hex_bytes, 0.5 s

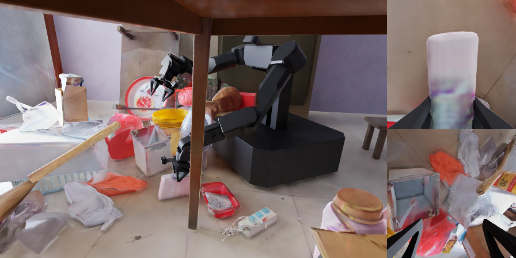R -187 269 1233, -44 85 -29, -62 -52 -58, 81. L -77 625 1022, -24 97 -5, -34 -3 94, 41. Camera 731, 0 34 94, 100 0 0

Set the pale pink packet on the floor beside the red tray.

7F07FE7FD8008008002E58108087F47DE80B7FB4C7
